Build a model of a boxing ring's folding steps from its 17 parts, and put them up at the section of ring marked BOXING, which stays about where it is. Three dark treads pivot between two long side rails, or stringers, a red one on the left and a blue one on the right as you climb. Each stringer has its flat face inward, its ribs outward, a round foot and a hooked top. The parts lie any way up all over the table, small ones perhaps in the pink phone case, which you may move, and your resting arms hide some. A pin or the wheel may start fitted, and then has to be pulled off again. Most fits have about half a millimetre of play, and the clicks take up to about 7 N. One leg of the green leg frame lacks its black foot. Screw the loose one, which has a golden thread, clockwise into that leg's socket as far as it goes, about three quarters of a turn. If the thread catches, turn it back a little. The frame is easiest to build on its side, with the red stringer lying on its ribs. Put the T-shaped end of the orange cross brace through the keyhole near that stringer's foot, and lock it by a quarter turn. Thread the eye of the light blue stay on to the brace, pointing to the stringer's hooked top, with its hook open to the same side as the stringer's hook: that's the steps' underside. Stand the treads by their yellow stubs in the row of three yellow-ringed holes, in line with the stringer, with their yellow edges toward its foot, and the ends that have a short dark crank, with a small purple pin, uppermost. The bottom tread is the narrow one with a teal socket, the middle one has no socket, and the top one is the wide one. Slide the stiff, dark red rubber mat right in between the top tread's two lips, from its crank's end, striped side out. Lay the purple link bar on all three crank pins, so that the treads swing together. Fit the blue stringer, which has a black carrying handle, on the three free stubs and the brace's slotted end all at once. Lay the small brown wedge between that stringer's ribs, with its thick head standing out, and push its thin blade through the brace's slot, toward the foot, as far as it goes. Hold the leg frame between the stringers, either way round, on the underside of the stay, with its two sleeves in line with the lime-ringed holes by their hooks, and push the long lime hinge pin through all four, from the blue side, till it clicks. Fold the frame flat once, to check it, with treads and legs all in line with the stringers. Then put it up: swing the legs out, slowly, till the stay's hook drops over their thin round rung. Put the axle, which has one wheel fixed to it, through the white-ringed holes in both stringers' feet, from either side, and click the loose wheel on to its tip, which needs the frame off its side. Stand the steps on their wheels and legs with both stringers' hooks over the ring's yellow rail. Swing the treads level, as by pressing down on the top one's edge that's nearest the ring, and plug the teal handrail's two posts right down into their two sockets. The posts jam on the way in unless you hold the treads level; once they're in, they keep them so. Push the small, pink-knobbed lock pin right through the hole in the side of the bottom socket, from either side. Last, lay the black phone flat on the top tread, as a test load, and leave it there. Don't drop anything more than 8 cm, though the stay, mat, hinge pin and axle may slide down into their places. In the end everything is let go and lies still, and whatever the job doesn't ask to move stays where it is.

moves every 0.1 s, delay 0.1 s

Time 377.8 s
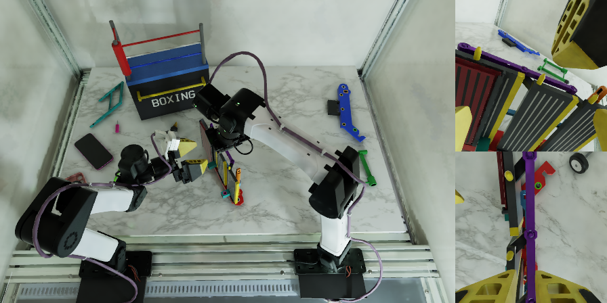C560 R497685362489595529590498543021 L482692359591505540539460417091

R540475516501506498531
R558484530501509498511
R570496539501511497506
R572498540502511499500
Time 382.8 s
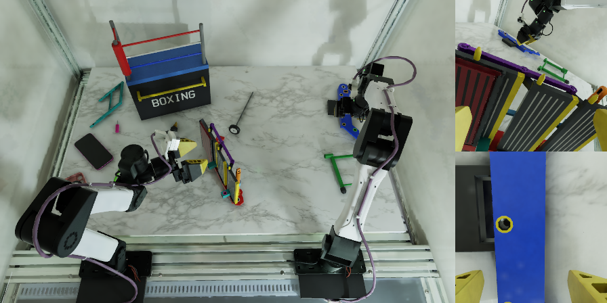C560 R611731418504596528599499488062 L482692359591505540539460417091

R496518495496500501500
R496515495497500501500
R497512495
R497511495
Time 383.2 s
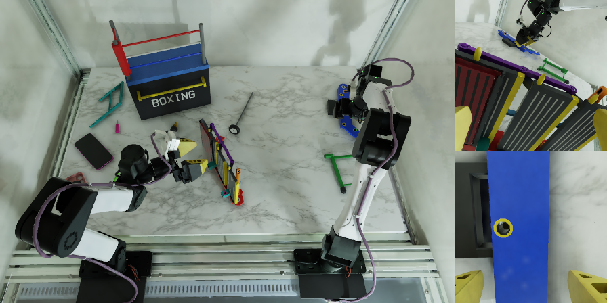C560 R611733419504596528599499489062 L482692359591505540539460417091

R497511494497500501500
R497509495497500501500
R498507497
R498505497
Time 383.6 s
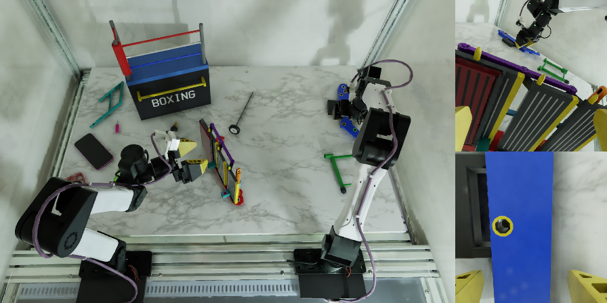C560 R610735418504596526599499489062 L482692359591505540539460417091

R499503498
R500501498
hold
R500500499500500500460
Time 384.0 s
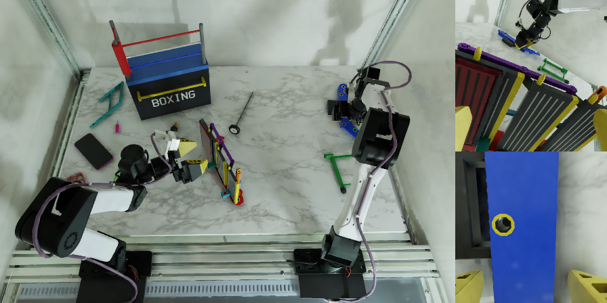C560 R610736418503597526599500489062 L482692359591505540539460417091

R500500499500500500460
R500500499500500500460
R500500499499500500463
R500500499499500500463
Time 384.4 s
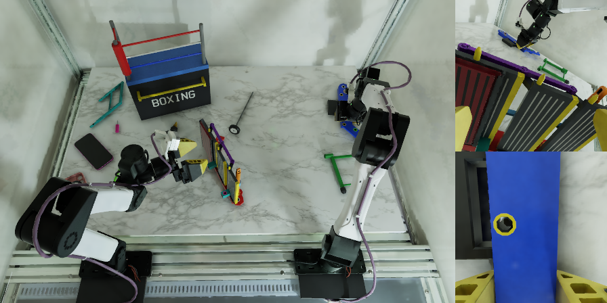C560 R610736418503597526599500489038 L482692359591505540539460417091

R500500499499500500463
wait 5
R501487500 L490485505498493498460
R501476500 L479471510496485497460
R495457502502499500490 L479456519494477494461
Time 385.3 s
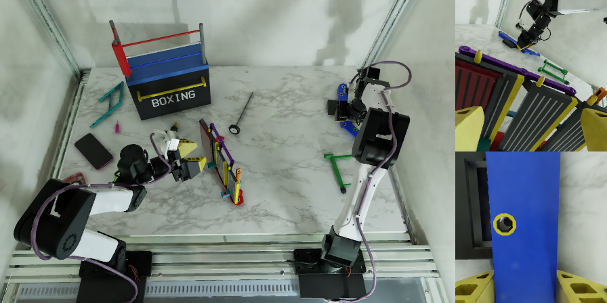C560 R610735417503597525599500489038 L481689359591503542540461417062

R491441505504498499490 L484453527489473493481
R468438516512493499490 L498465539483472492491
R446437525518488500490 L508476545480473491500
R427437527523485501490 L513490547480475492500
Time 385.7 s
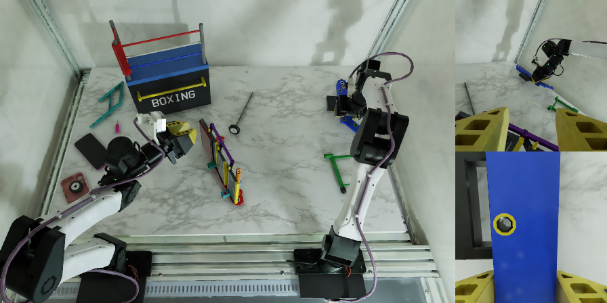C560 R607729418502597523600500491038 L478668365580492559552461424034

R420434530528483502490 L513499548482476493500
R422431530532484504490 L506510535485482496500
R426429529534484505490 L500514522488488498500
R428428525535485507490 L496515511491493499500
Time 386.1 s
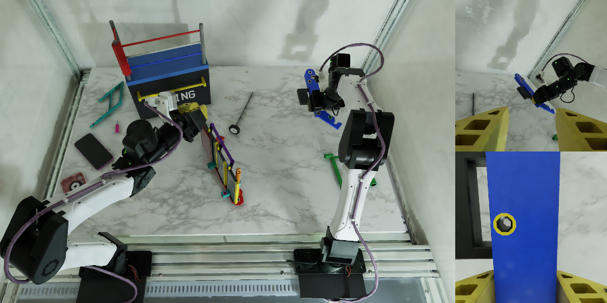C560 R579720421493594534599503512038 L483661378566494575562448441034

R426426521535484508490 L499513507493496500500
R424424514535484510490 L501512505494497500500
R422421509535483511490 L502512504494498500500
R423420502535482512490 L503510503495499500500
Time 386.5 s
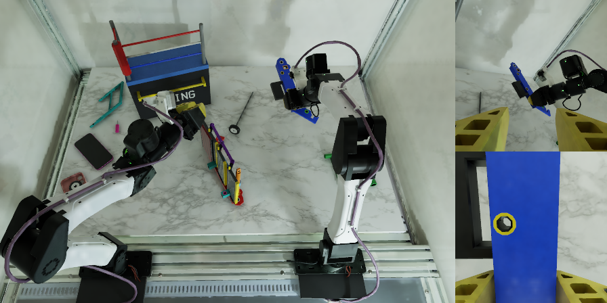C560 R555712420480586548595505530038 L482662379562496578564445446034

R423418497536482514490 L503507501497500501500
R437422496533485513490 L502503500
R449426497530488513490
R460429499528490513490
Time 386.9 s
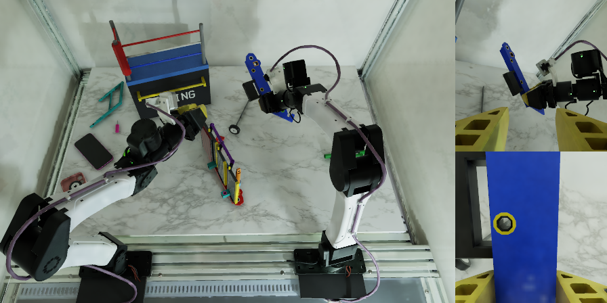C560 R532704415464575556587506548038 L482664380561499579565444449034

R463432497526491513490
R464433492525490513490
R461432488525489513490
R462430485526489514490
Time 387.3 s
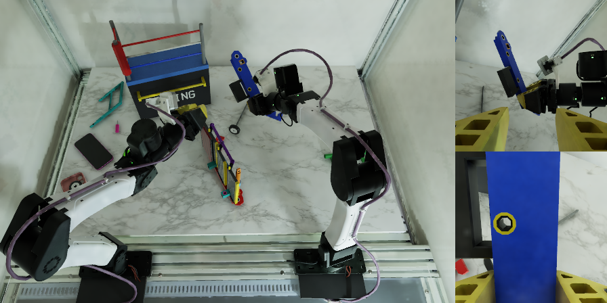C560 R522699410455568558582506557038 L482664380562499579565444449034

R463429485526489514490
R466430485525490514490
R470432485524491514490
R473434484523491515490
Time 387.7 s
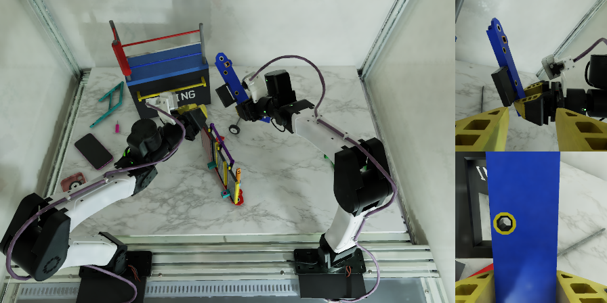C560 R512694403445560558575505565038 L482664380562499579565444449034

R474435483523491515490
R475435484523491515490
R475434483523491515490
R476433483522491515490
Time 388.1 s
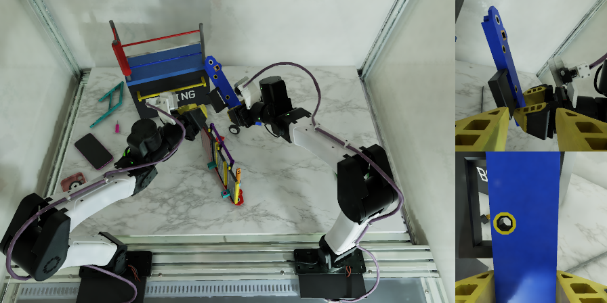C560 R505691398439554557570505571038 L482664380562499579565444449034

R477433482522492515490
R484437488520494514490
R490442493518496513490
R496446499517498512490
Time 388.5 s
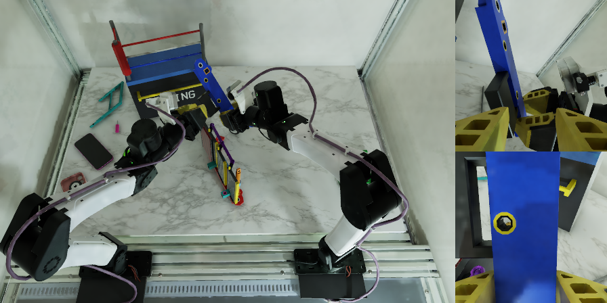C560 R499687392432548555564504576038 L482664380562499579565444449034

R498448500516499511490
R498449500516499511490
R498449500515499511490
R498451501515499510490
